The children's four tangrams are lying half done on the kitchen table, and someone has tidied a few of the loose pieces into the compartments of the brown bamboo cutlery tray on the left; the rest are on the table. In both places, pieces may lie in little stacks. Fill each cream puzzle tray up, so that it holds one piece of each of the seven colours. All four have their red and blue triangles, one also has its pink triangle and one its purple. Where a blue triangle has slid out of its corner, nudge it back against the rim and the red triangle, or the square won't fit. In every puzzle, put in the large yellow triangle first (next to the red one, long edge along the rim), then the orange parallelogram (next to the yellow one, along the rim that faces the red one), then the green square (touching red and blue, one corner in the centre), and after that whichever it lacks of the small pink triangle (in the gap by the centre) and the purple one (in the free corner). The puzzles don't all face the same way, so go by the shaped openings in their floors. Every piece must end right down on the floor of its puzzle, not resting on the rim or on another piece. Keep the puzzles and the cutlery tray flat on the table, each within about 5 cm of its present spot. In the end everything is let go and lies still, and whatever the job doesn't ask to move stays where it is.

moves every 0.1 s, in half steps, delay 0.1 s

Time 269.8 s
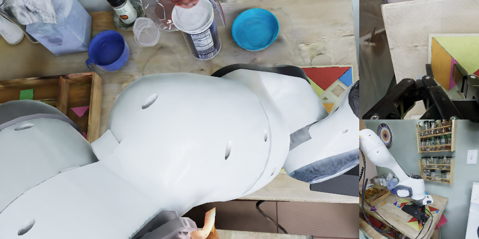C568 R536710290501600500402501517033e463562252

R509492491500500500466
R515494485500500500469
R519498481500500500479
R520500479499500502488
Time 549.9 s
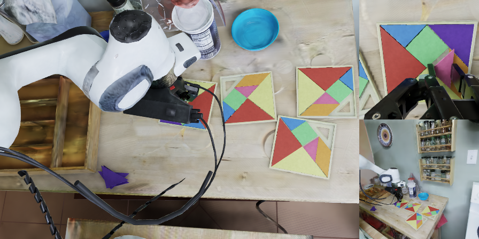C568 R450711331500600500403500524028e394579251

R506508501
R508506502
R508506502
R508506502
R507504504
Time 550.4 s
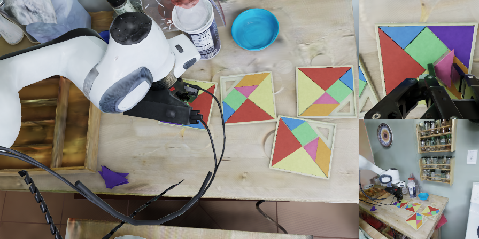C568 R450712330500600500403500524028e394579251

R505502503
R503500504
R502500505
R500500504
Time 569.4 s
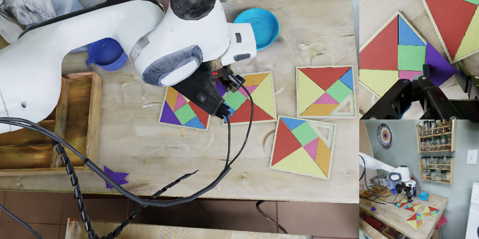C568 R478706338501600503424499565041e395590266

R513522514492510502490
R513522514494510503490
R509520512494508503490
R507524508494506503490
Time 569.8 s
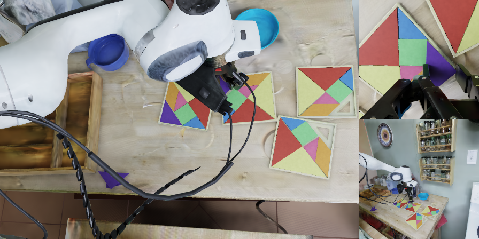C568 R481707339501600502426499568041e397591268

R502528508494506503490
R499526506495504502490
R497522505495504502490
R498518504496504503490
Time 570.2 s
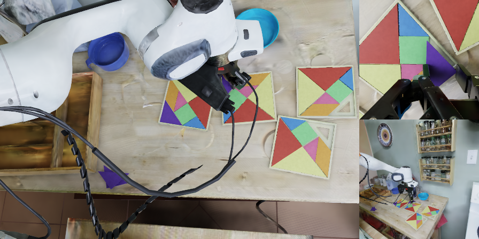C568 R482708340501600501427500568041e397592270

R498518504496504503490
R498516504496504503490
R498516504496504503490
R498514504
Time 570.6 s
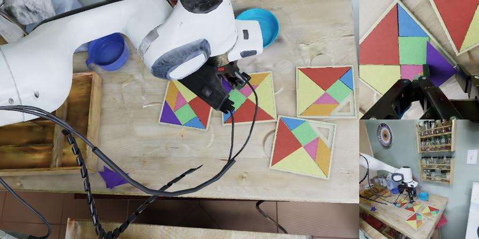C568 R481709340501600501427500568041e398593270

R501510503
R501504503
hold
hold
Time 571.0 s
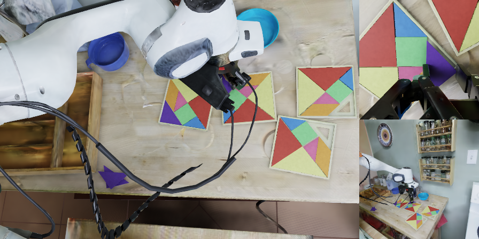C568 R482711341500600500428500570041e399593271

R499498497
R498498495
R498498495
R497498496
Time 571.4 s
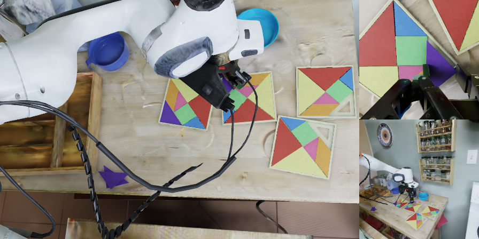C568 R482711341501600500428501569041e399593272

R497498496
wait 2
R496504498
R495510497
R495512497
R497514496
R499512497
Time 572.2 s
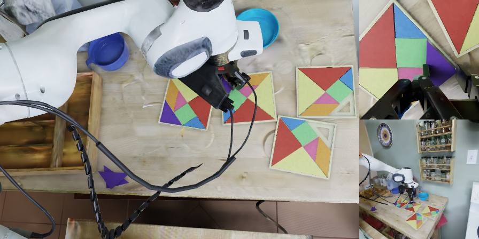C568 R481711340500600499428501569041e399593272

R503510499
R504508500
R504506500
R507506499
R507506499
R506506501
R506504501
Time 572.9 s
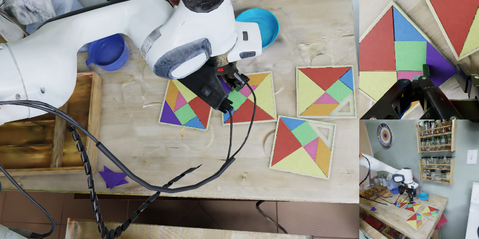C568 R481712340500600498428501569041e399593272

R505504503
R504502502
hold
hold
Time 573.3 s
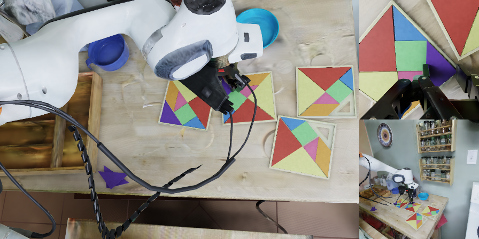C568 R481713340500600499429500570041e399594272

hold
hold
hold
R500500500500498500514
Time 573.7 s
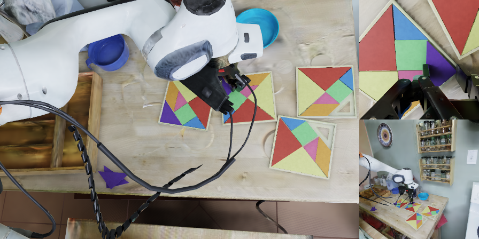C568 R481713340500600500429501570041e399594272

R500502500500498500506
R500502500500498500505
hold
R497500501
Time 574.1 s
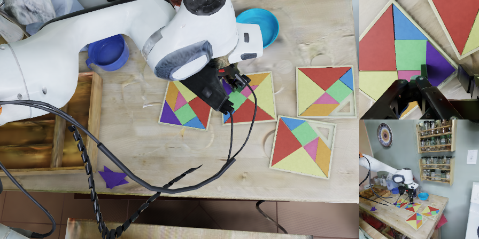C568 R481713340500600500428501570046e399594272

R495500504
R494500506
R491500509
R490498510
R489498512
R491498513
R493498512
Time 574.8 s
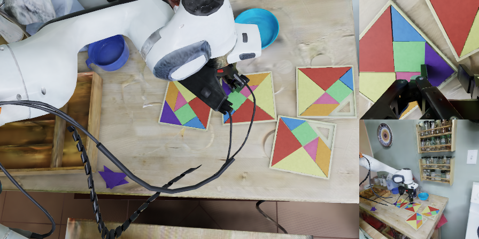C568 R480713340500600499428501569046e398594272

R494498511
R495498509
R495498509
R496498507
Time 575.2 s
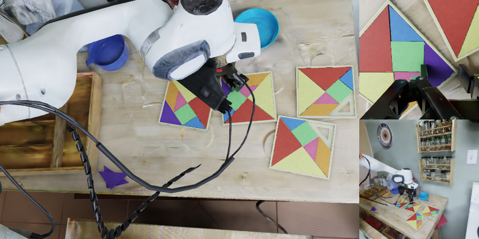C568 R480713341500600500427500569046e398594272

R497498505
hold
hold
hold
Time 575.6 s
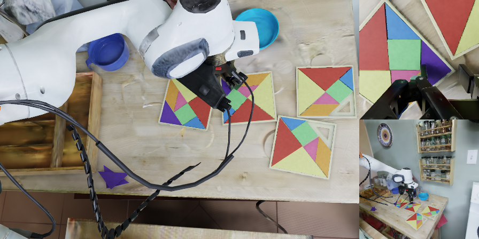C568 R479713342500600500427500569046e398594272

hold
hold
hold
hold
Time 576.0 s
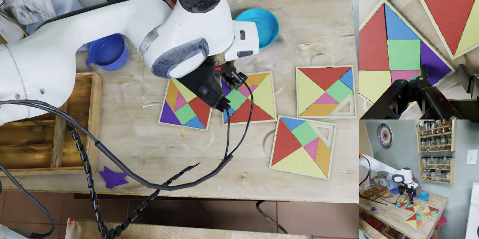C568 R479713342501600500428501569046e398594272

R501500498
R501500498
R501502498
R501502498
R500504500
R498504499
R500504500
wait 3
R500494500
R500486500
R494476494499498502507
R488468489499496502507
R468466471499484502505
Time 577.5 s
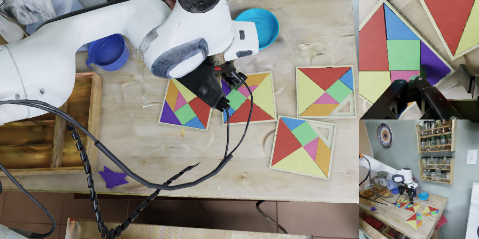C568 R479713342501600500428501569048e398595272

R448468454499472502500
R430474435499458502500
R423480424500450504500
R426482422501444503500
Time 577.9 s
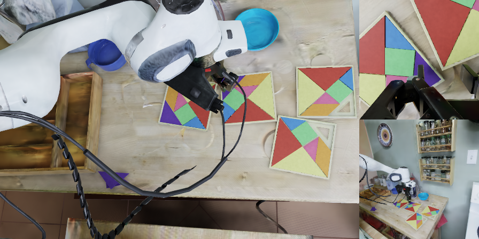C568 R473710339502600499420502560053e394592265

R434484424501442503500
R441484428501442503500
R446484432502442505500e515426422
R450486437502442505500e522426426
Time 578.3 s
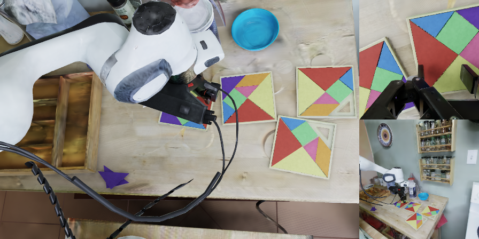C568 R462709330502600498407503537053e389587254

R451486439502442505500
R450486441502440505500
R452488442502440505500
R452490445503440504500
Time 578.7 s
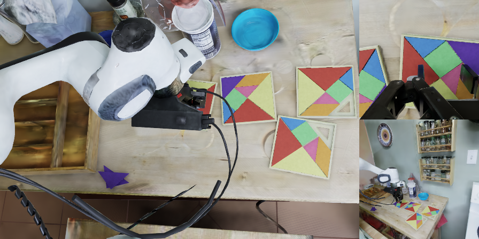C568 R454708323502600498401502510053e388582245

R455490444503440504500
R457492445503440504500
R459492446501442503500
R458494448500442504500
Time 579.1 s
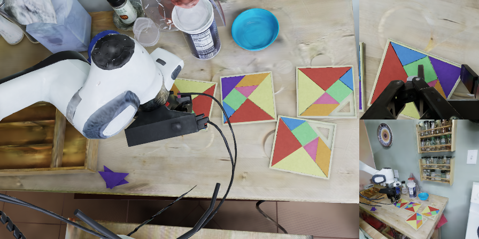C568 R446707317502600499402502482053e389578235

R460496449501442503500e544448444
R461496450503440504500
R460498449503440504500
R458500448502440505500
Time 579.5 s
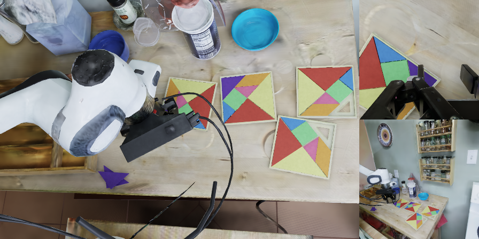C568 R439707311502600499410502456053e391574226

R460502449500440504500
R460502449501440503500
R460502451501442503500
R459502450501442503500
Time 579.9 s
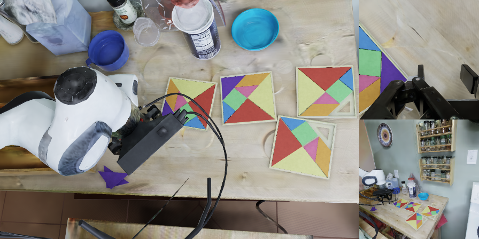C568 R431708304502600499426501433053e394571218

R459502450501442503500
R458502448501440503500
R456502447502440501500
R452504445502440501500e535484439
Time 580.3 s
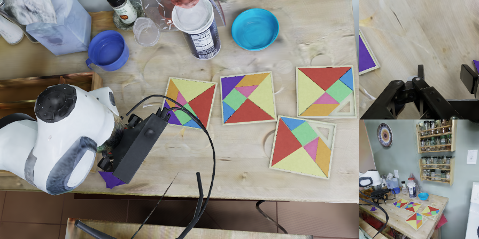C568 R423708298501600499447500415053e396569210

R452504447504444502500
R469502461503458504500
R474500468504466505500
R478500472504470505500
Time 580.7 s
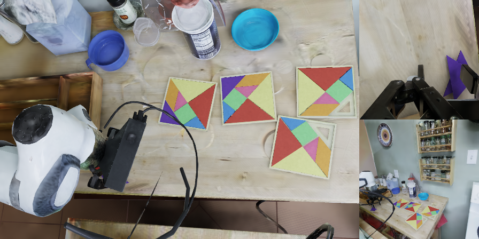C568 R414709290502600498469499405053e400569201

R479500475504472505500e517500464
R486498483504480505500e510502469
R490498485505482503500
R493498487504486502500
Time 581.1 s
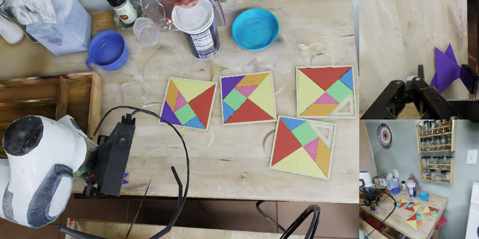C568 R410709286501600499480499402053e401568197

R493498487504486502500
R493498487504486502500
R497498489504488502500e495516468
R497498489504490502500e492520464
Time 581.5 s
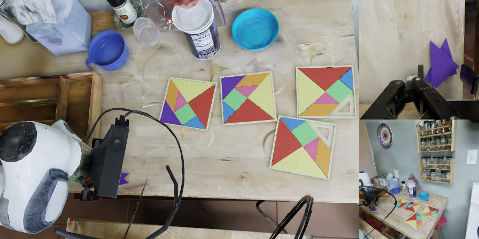C568 R407709284501600499485500401053e402569194

R498500487502490501500
R499500488502490501500
R502500492502492501500
R505500496502494501500e494514478
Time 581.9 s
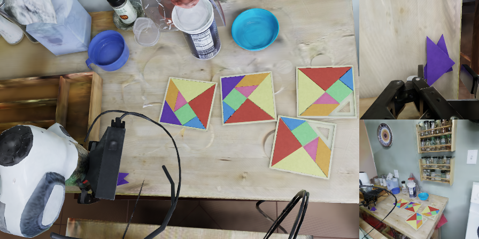C568 R406709283501600499487500401053e401571191

R506500497502494501500e493512483
R506500497502494501500
R507500499502494501500
R506500497
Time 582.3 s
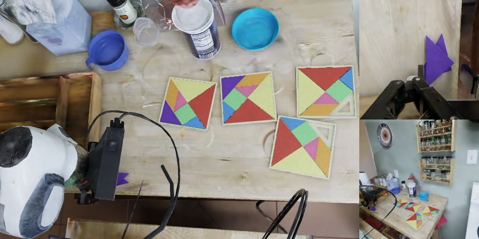C568 R406709283501600500488500401053e401572190

R504500497
hold
hold
hold
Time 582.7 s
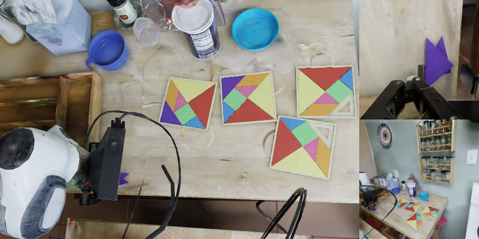C568 R407709283501600500490500401053e401572189

hold
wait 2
R500508500
R500514500
R500514500
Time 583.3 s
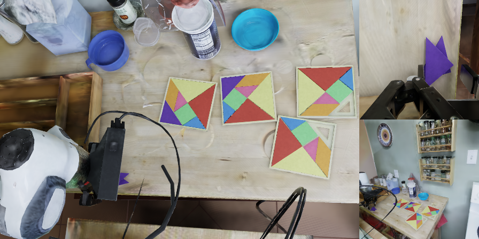C568 R406709282501600500490500400053e400573189

R501518503
R502520505
R501520507e483500527
R499518511e486500526
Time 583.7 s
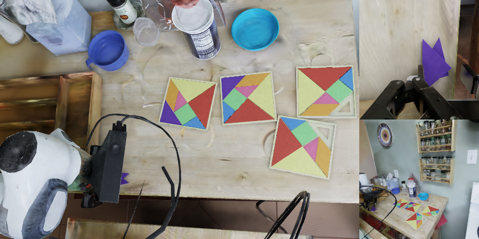C568 R407712281501600499490500400053e399573189

R496516512
R494510515
R494506515
R493502517
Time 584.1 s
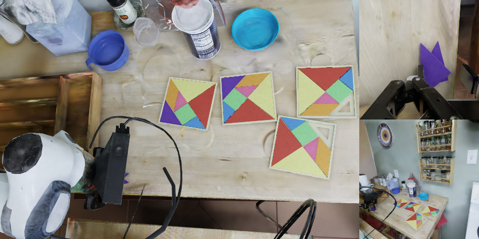C568 R407714280501600499490499401053e397574190

R494502515
R494502515
R494502515
R494502511
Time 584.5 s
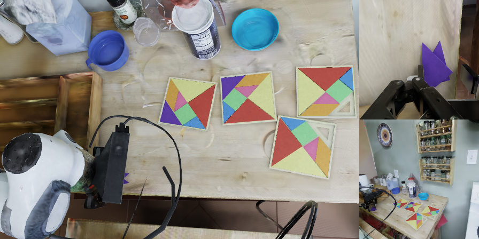C568 R407714281501600499490500400053e397574191

R494502506
R495502502
R496502498
hold
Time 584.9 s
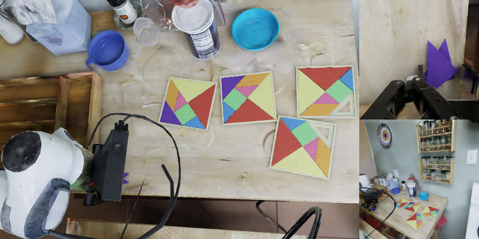C568 R407714283501600500490501401053e397574193

hold
hold
hold
hold
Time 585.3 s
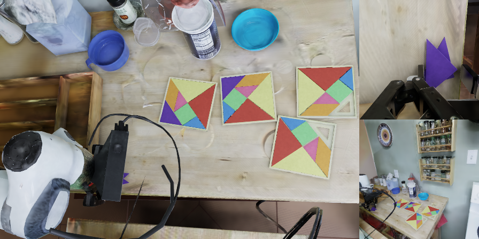C568 R406714282500600500490500401053e397573193

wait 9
R503498499500500500493
R503498499500500500493
R503498499500500500495
hold
hold
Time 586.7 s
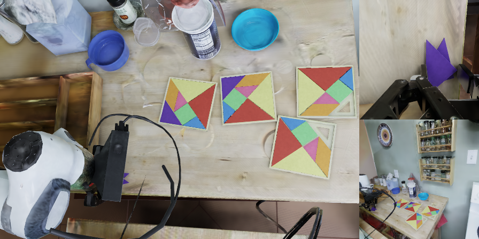C568 R406714282501600500490500401046e397573193

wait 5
R498500499500502500495
R498500499500502500495
R500500500500502500495
hold
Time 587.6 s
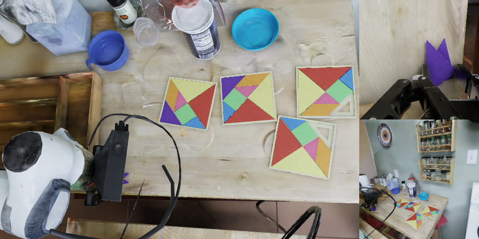C568 R406714283501600500490500401041e397573193

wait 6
R498500499500502500493
R498500499500500500493
R498500499500500500494
hold
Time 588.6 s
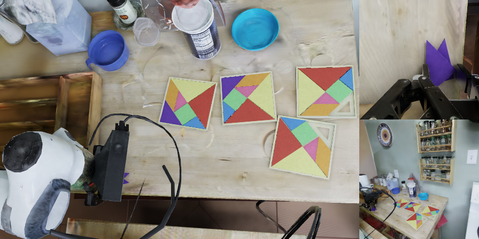C568 R407714283501600500490501401041e397573193

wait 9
R500492500
R500484500
R511476501500504500490
R522472501499508497490
R550476504499522497490
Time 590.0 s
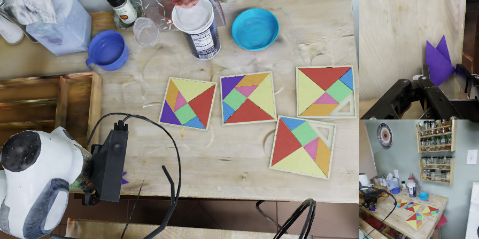C568 R406712283499600501488501401041e398573191

R570482508497532496490
R585488512497542496490e477516506
R589492512497548496490e468518517
R587494515497552496490
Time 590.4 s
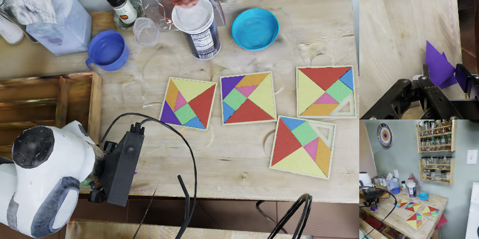C568 R414709284499600501471501404041e398574189

R584494518497554496490
R576496516499554497490
R571496516498554499490
R568498514498554499490
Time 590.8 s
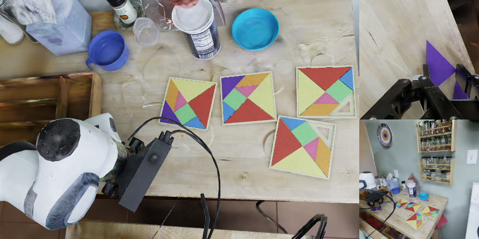C568 R426708286500600501446501416041e394576193

R566498513498556499490
R563498514498556499490
R563496514497556501490
R561496513497554501490
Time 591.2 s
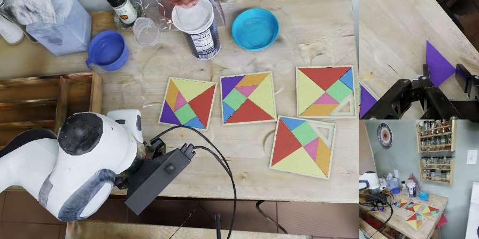C568 R436708287501600501424501435041e391577199

R559496513497554501490e471514557
R557496512498554499490e473514558
R555496516498556499490
R553496520498556499490
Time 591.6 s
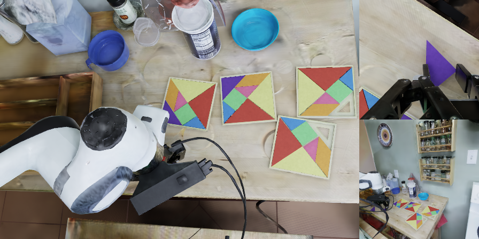C568 R444707288500600501409500458041e388578206

R551498519498554499490
R551498519497554501490
R551500519497554501490
R551500516496554500490
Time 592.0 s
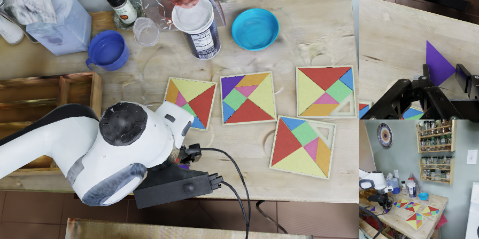C568 R452707290500600501401500486041e386579213

R551500516496554500490e486516572
R551502516495554497490e487518570
R551502514495554497490
R551504514495554497490
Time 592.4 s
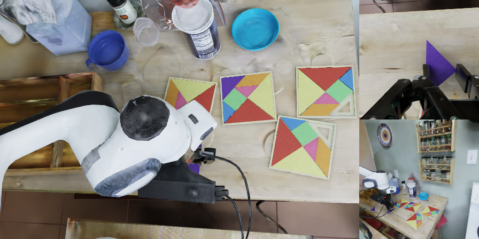C568 R459706291499600502401499515041e385580221

R551504514495554497490
R552504512494554499490
R552504512496554500490
R552506512496554500490
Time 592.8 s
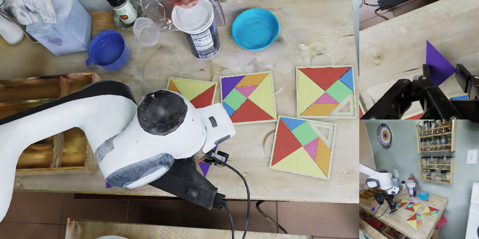C568 R466706293500600502409499542041e384581229

R552506512496554500490
R550508513496554500490
R550508513496554500490
R550508513495554502490
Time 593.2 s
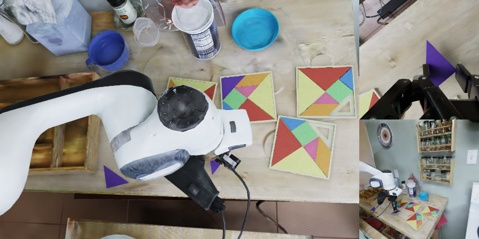C568 R474705294500600502425499566041e385582238

R551508514495554502490
R551508514495554502490
R551508514495554502490
R552510512496554500490
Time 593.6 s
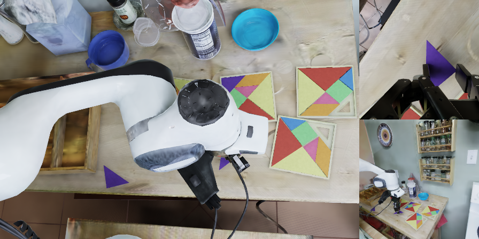C568 R481705295500600502447498585041e388584246

R552510512496554500490
R552510512495556502490
R554512513495556502490
R556512514496556503490
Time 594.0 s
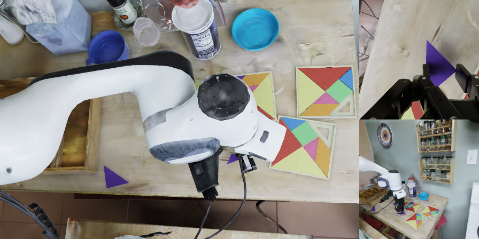C568 R487705296500600501469499595041e390585253

R556512514496554503490
R556512514496554503490
R556512514496554503490
R556512514496554503490
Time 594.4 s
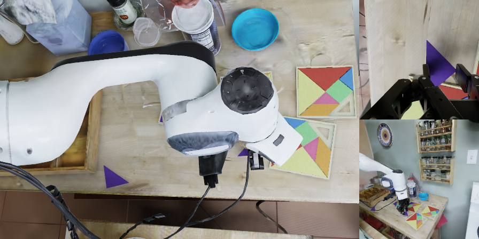C568 R496705298500600501501499600041e395588262

R558514515496556503490
R559514516496556503490
R562514515496556503490
R564514516496554503490
